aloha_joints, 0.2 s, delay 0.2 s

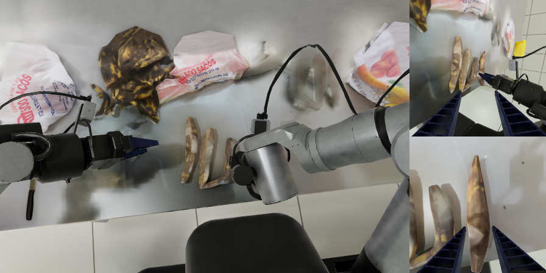R joints 42 -167 -57 -134 -92 46 24, 282 -120 29, 23 -6 -97, -21 -98 1, 45. L joints 101 116 103 -120 156 41 79, 332 125 166, 19 -80 -57, 5 -57 82, 56. Camera 142 23 934, 25 -3 -97, -12 -99 0
[1.758, 2.028, 1.798, -2.099, 2.724, 0.718, 1.373, 0.54, 0.740, -2.923, -1.001, -2.345, -1.610, 0.802, 0.424, 0.44]

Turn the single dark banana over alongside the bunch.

[1.758, 2.028, 1.799, -2.099, 2.724, 0.718, 1.373, 0.54, 0.738, -2.847, -1.091, -2.351, -1.691, 0.897, 0.353, 0.46]
